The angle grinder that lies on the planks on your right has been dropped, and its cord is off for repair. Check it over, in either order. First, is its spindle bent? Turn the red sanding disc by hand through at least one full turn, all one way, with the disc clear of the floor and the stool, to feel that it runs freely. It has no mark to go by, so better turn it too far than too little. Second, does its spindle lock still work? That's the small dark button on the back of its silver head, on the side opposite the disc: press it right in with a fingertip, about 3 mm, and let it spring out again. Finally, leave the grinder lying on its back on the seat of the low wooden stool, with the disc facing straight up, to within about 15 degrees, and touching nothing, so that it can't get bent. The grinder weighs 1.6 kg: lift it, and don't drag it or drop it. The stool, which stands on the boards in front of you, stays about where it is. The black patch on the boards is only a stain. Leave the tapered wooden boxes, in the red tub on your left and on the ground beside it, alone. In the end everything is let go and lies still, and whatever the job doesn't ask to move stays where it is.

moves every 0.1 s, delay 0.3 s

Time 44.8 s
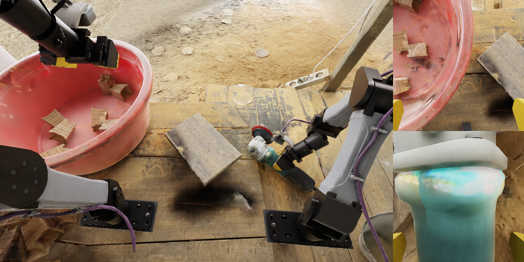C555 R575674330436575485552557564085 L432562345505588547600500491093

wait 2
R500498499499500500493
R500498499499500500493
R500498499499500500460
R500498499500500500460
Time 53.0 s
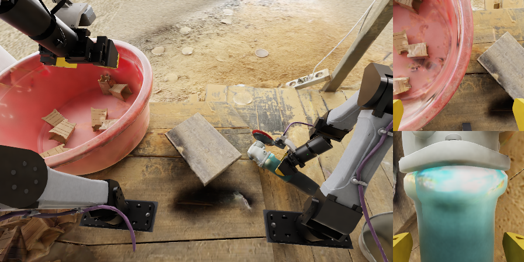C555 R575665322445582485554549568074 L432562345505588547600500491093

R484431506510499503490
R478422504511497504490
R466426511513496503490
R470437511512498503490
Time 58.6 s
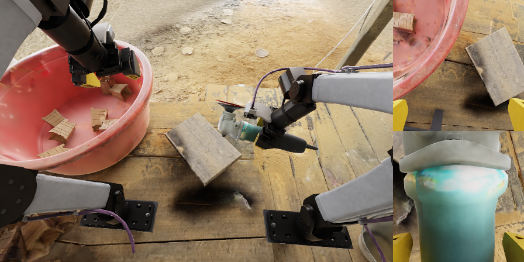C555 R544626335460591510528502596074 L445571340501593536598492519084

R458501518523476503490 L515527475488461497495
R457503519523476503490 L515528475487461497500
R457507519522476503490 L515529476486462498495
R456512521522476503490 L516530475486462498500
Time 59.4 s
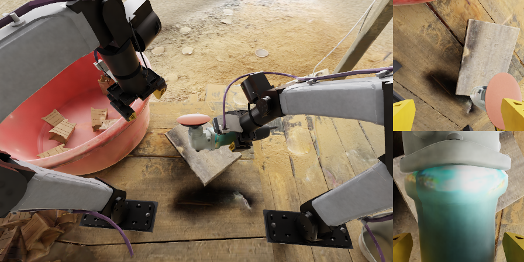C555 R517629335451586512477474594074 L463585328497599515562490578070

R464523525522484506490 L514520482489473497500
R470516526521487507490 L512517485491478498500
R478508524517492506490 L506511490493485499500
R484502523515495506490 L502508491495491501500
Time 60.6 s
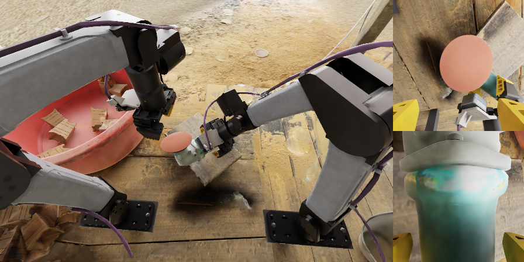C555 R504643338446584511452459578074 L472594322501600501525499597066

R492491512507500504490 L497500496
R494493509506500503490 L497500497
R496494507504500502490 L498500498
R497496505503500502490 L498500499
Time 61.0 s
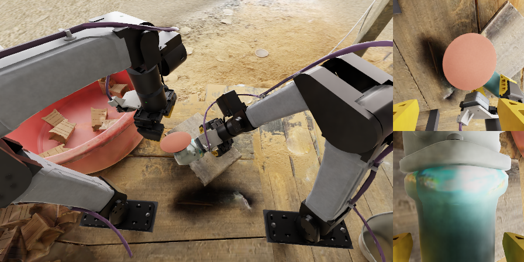C555 R502642340444582515453455576074 L472595321500600500525500597066

R499497503 L499500499
R499498502
hold
hold
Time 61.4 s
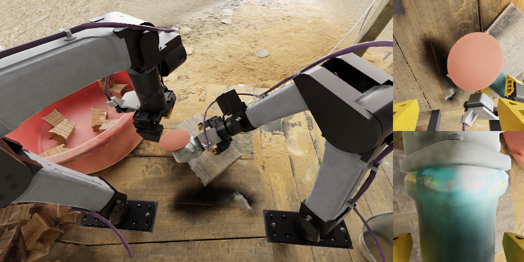C555 R501641341443580517454451574074 L471595320499600499525501597066

hold
R499504499
R498509497
R497513496501500500490
R496517496
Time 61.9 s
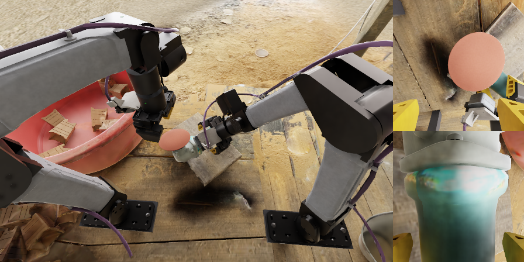C555 R501641341443580517454451574074 L471595320499600499525501597066

R497519497501500500490
R498518499
R499515501
R499512503
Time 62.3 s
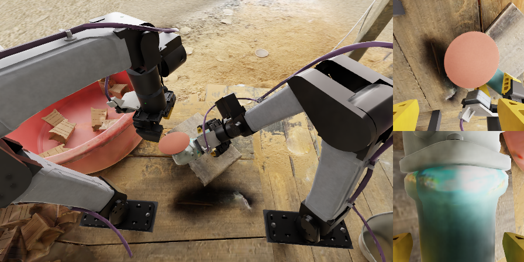C555 R500645339442579517453450573074 L471595320499600499525501597066

R499510504
R499509504
R500510502
R501511500
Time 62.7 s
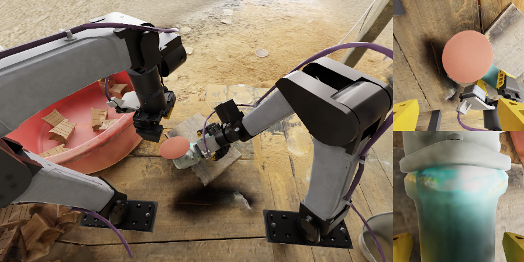C555 R500649339441579517453449572074 L471595320499600499525501597066

R502511499
R503510498498502498490
R504510498498502498490
R504510497498502498490
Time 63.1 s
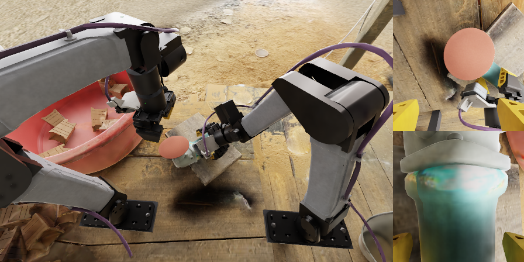C555 R499649340440578519454447571074 L471595320499600499525501597066

R504510497498502498490
R504510497497502498490
R504509497497502498490
R504509497497502498490
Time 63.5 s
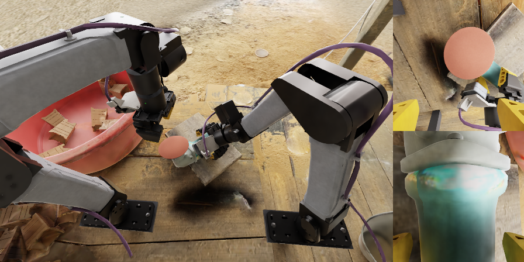C555 R499649340440577520454446570074 L471595320499600499525501597066

R505508497497502497490
R506507497497502497490
R506507497497502497490
R506507497497502497490
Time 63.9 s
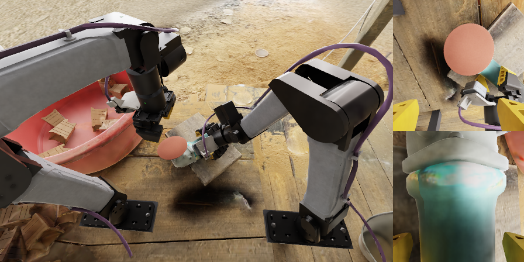C555 R498650341439577520454445570074 L471595320499600499525501597066

R505507496497502497490
R505507496497502497490
R505506496497502497490
R505506496497501497490
R505506496497501497490
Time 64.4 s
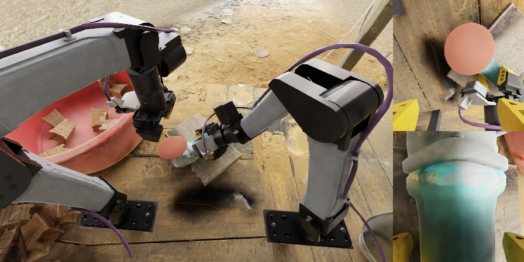C555 R498650341439577520455446571074 L471595320499600499525501597066

R505506496498501497490
R505506496498501497490
R505506497498501497490
R505506497498501497490
R505506497498501497490
R505506497498501497490
R505505497498501497490
R505505497498501497490
R504505497498501497490
R504505497498501498490
R504505497498501498490
R504505497498501498490
R504505497498501498490
R504505497498501498490
R504505497498501498490
R504505497498501498490
R504504497498501498490
R504504497
R503504497
R503504497
R503504497
R503503498
R502503497
R502506497
R502509497
R503510498
R502510497
R502509497
R502510497
R503510497
R502510497
R502510497
R502510497
R503510497
R503510497
R502510497
R502510497
R502510497
R502510497
R502510497498500499514
R502510497498500499513
R502510497499500499511
R500500500500500500500
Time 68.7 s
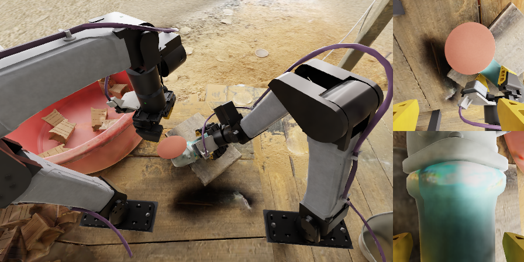C555 R498650341439577520455446571074 L471595320499600499525501597066

R500500500500500500500
hold
hold
R505490497502496500500
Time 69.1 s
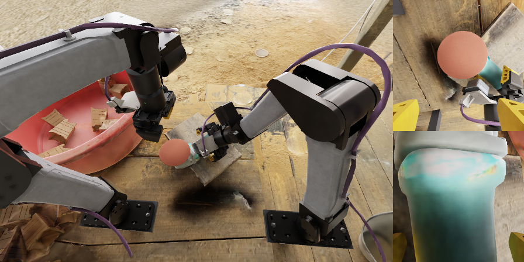C555 R499651341441578521459449576085 L471595320499600499525501597066

R510479495503495500500
R521460490503495500506
R530441489504496501506
R538431488506501502505 L503511502499499499500
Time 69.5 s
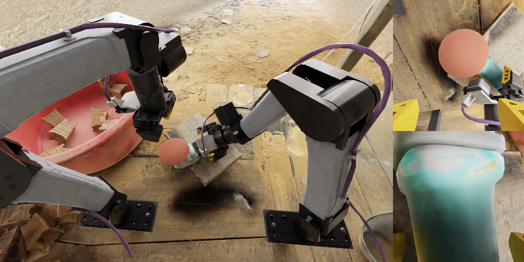C555 R500652341442579520461451578085 L471595320499600499525501597066

R541433486506504503500 L507522504497498499500
R546443481505511503500 L511535507495497498500
R550451480504518502500 L516543511495496497500
R546460483503520502500 L518546513495496497500
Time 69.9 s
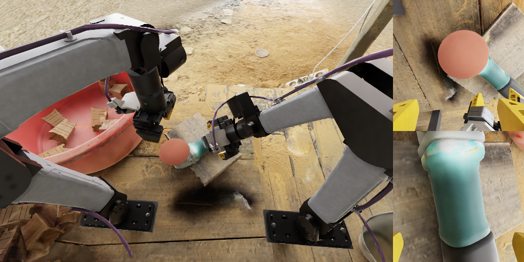C555 R511637338445580523465453581091 L471596320499600498525502597066

R539465488503519502500 L518543514496495497500
R523478494503511501500 L515533514497495496500
R511487497503505501500 L513526512498496497500
R502492500504500501500 L508516509499496498500
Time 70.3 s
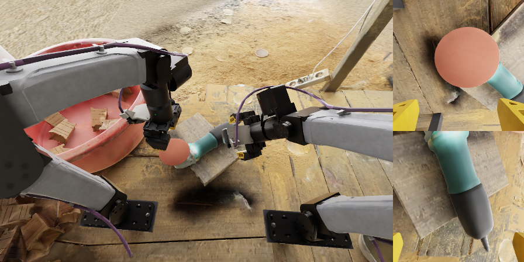C555 R527623332450579535483451586092 L474608321500600492523508597066

R500491503506498501500 L505510506499497499500
R498488506508497502500 L502507504
R498487507508497502500 L501507502498498500500
R497488507508497502500 L500507501498498501500
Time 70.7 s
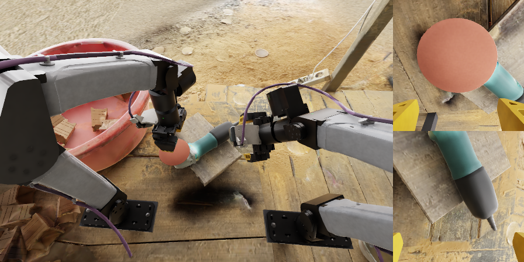C555 R532621329455581537491455589092 L478615323503600491522508597066

R497490507507497502500 L499507501498498501500
R496492506506497502500 L499506501498498501500
R497494505504497502500 L499503501
R496495503503498502500
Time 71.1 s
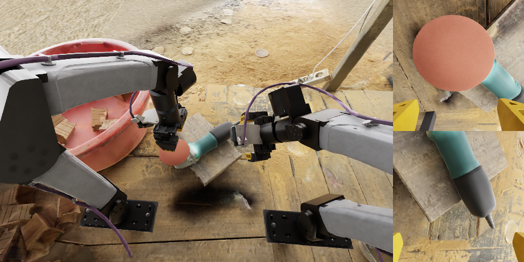C555 R532620329455580539491452587092 L478615324504599491521508597066

R497497502
R497498501
R498499499
hold
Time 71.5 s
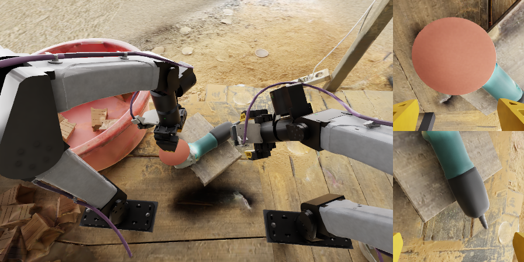C555 R532619331453578541490449586092 L478616324504599489520510598066

hold
hold
hold
L497512498502501499500
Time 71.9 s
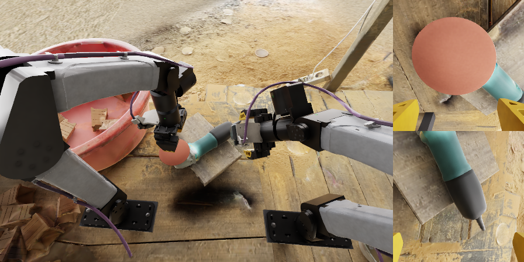C555 R531618331452578541490448585092 L478616324504599489520510598066

L494521496503501499500
L493526495504502499500
L496519500507502497500
L499513505509502496500
L501505507509502496500
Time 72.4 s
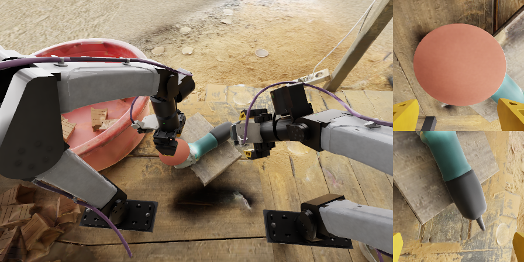C555 R531618331452578541490448585092 L475623321502599487519513597066

L503502508508502496500
L503502508507502497500
L502503506506502498500
L501504504505502498500
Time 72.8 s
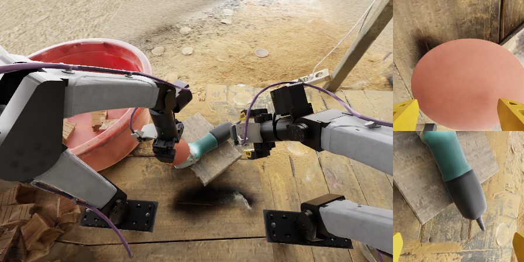C555 R531618331452578541490448585092 L475628320504599490519509598066

L501505504504502499500
L501506503504502499500
L501506502503503499500
L500505501502503500500
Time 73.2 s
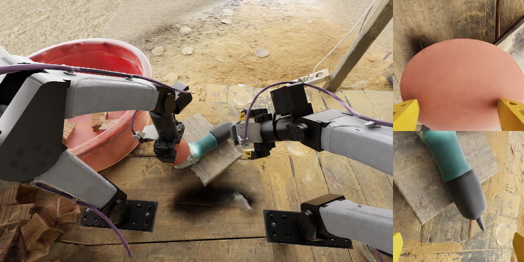C555 R531618331452578541490448585092 L475630321505600492519507598066

L500505501502502500500
L500505501502502500500
L500505501502502500500
L500505501502503500500
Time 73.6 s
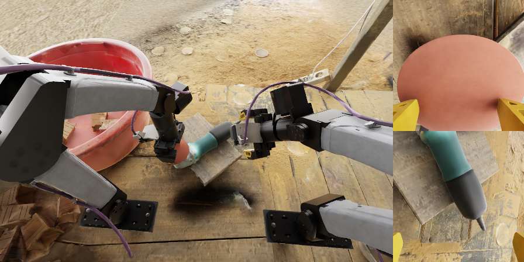C555 R531618331452578541490449585092 L476630321506600493519506598066

L500505500502502500500
L500505500502502500500
L500505500502502500500
L499505500
L499505500
L500505500502502500500
L500505500
L500505500
L499505500503525499500
L499505500504547498500
L500505500506566497500
L500505500506575497500
L501505501506580496500
L501505501506582496500
L501505501506583496500
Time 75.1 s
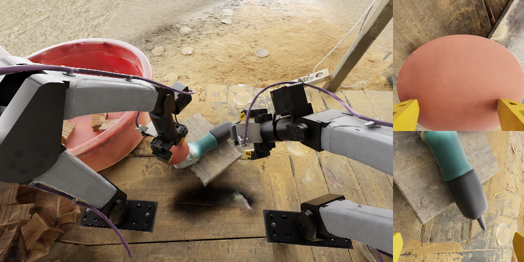C555 R532618330452578541490449585092 L475630321505600493562502579065

L502505501507584496500
L502505501507585496500
L502505502507585496500
L502505502507585496500
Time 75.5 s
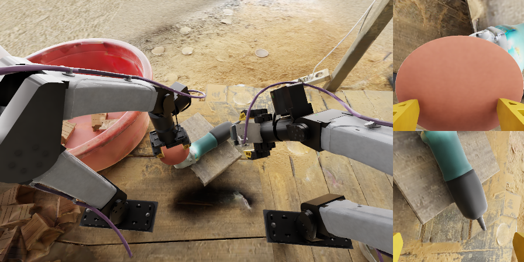C555 R532618330452578541490449585092 L473630321504600494597497525065

L503505502507585495500
L503505501506585495500
L504505501506585495500
L504505500506585495500
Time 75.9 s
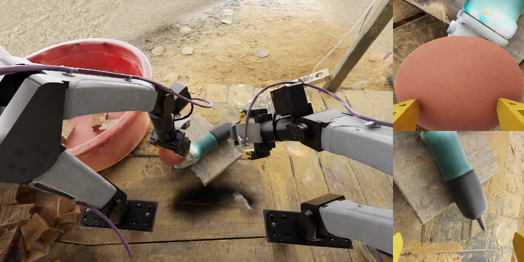C555 R532618330452578541490449585092 L472630322504600495581494442065

L504505500506585495500
L504505499505586495500
L504505499505586495500
L504505498505585496500
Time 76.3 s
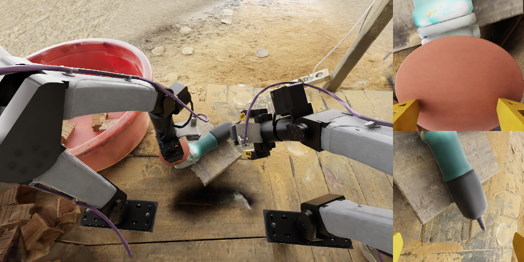C555 R532618330452578541490449585092 L473630324504600496516495401065

L504505498505585496500
L502492498504566497500
L501479498502547497500
L501479498500505499500
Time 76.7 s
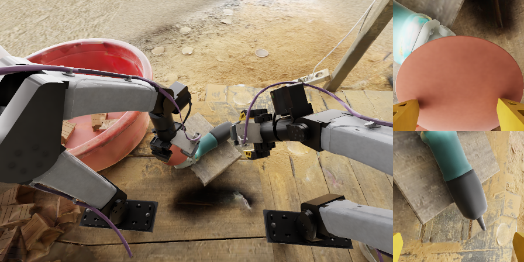C555 R532618330452578541490449585092 L474630325505600497442500419065

L501481498498471500500
L503483498498446501500
L503485499497432502500
L503485500497425502500
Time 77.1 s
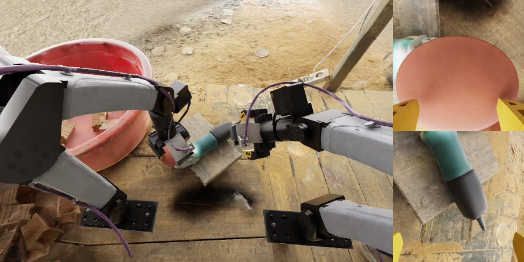C555 R532618330452578541490449585092 L474629325505600496426501433065

L503485501497421502500
L504485501497420502500
L505485501498419502500
L505485502498418502500
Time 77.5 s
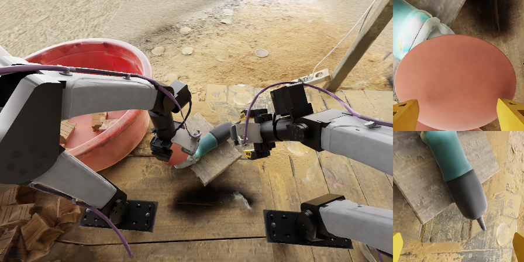C555 R532618330452578541490449585092 L473629324503600495484496401065

L505486503498418502500
L505486503498418502500
L505486503498418502500
L505485503498418502500
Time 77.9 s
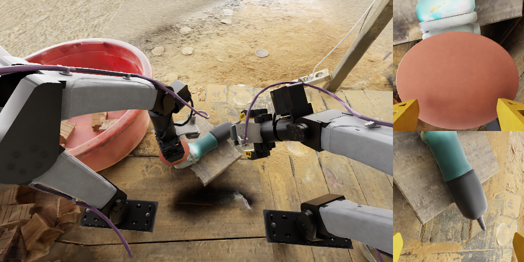C555 R532618330452578541490449585092 L472629323503600494550494414065

L505486503498418502500
L505486503498418502500
L505486504498417502500
L505486504498417502500
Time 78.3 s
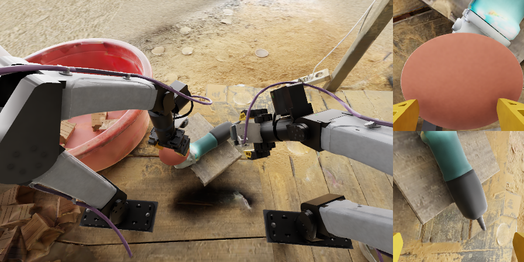C555 R532618330452578541490449585092 L472629322502600494597496475065

L505486504498417502500
L505486504498417502500
L504486504498417502500
L505491504500440501500
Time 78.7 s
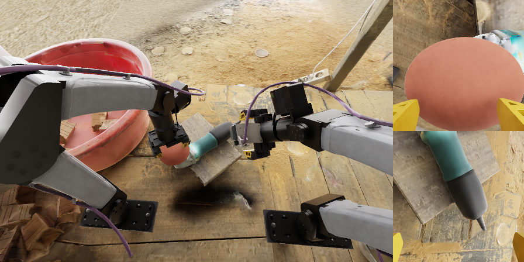C555 R532618330452578541490449585092 L473628321503600493581502559065

L505495503501463500500
L505498503502481499500
L504501503502490498500
L503504501502495499500
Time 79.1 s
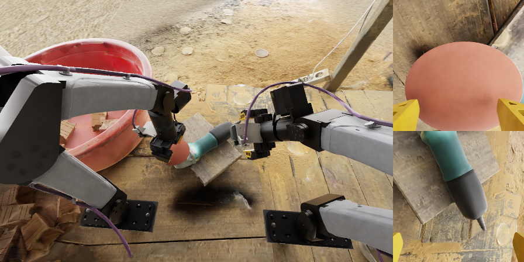C555 R532618330452578541490449585092 L474628321503600493530506595065

L503506500501497499500
L503506500
L503506501
L503505500
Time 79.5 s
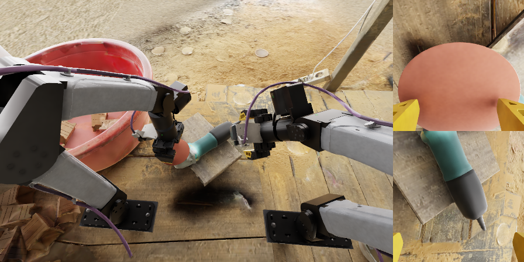C555 R532618330452578541490449585092 L475630322505600494522505597065

L503505500
L502505500
L502505500
L502505500
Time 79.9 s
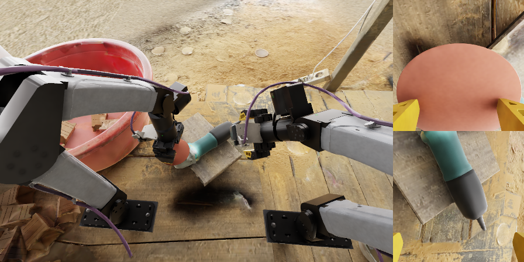C555 R532618330452578541490449585092 L475630322505600494521505598065

L502505500
L502505500
L502505500
L502505500
L502505499
L502505500
L502505500
L502505500
L502505500502523499500
L502505500503545498500
L502505500504564497500
L502505500505575497500
L502505500505580496500
L502505500505583496500
L502505499505584496500
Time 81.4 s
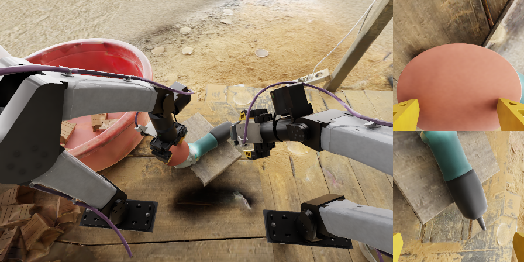C555 R532618330452578541490449585092 L474630322505600495561502579065

L502505499505584496500
L502505499505584497500
L502505499505585497500
L502505498505585497500
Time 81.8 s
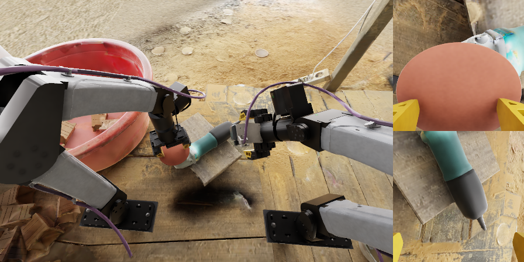C555 R532618330452578541490449585092 L473630322504600495599496515065

L502505498505586497500
L501505498505586497500
L501505498505586497500
L501505498505586497500
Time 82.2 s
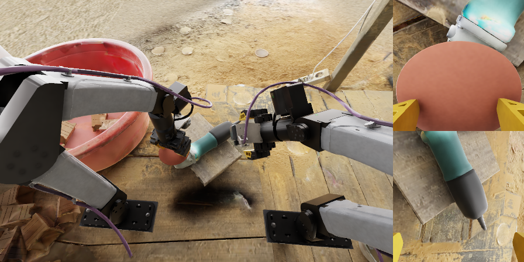C555 R532618330452578541490449585092 L473630323505600496586494450065

L501505498505585497500
L501505498506585497500
L501505499506585498500
L500505499506586498500
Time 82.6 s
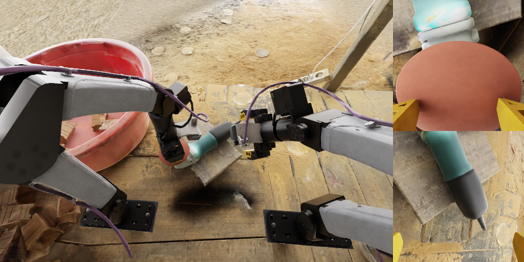C555 R532618330452578541490449585092 L473630324506600496516495401065

L500505499506586498500
L499492500505567498500
L499479500504547499500
L498457502503528499515
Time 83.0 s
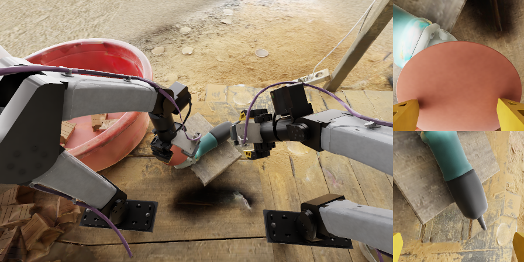C555 R532618330452578541490449585092 L474630324507600496442500418065

L496435502502517500515
L495420503502510500521
L491418498501506501514
L486444490497504503507
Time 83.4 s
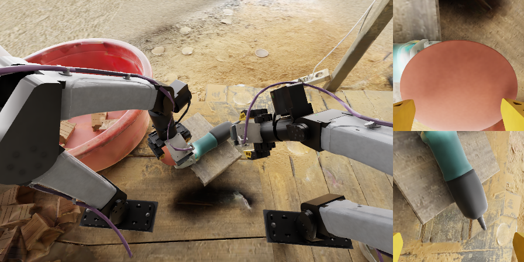C555 R532618330452578541490449585092 L476624326507600496417504444080

L485468485496504504500
L486484484496503504500
L489486489498503503500
L492486492500503502500
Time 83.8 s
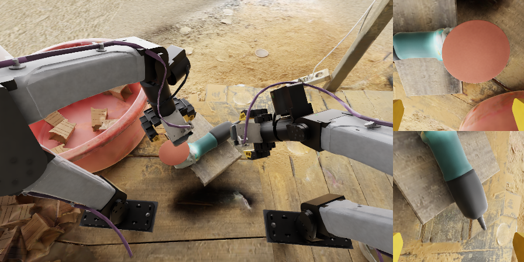C555 R532618330452578541490449585092 L477607329509600499416507446093

L493486494500503501500
L495487496
L497489499
L498495499
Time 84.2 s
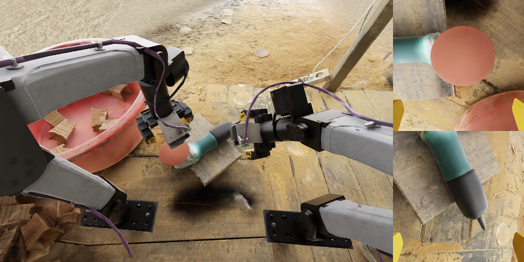C555 R532618330452578541490449585092 L475606326506600495415503447093

hold
hold
hold
hold
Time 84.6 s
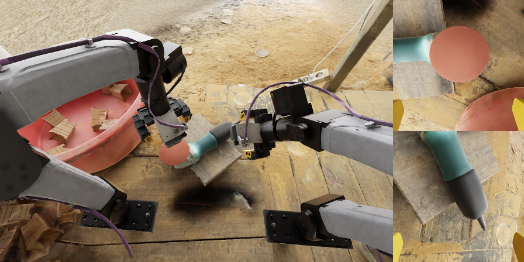C555 R532618330452578541490449585092 L474603325506600496414503449093

hold
hold
hold
hold
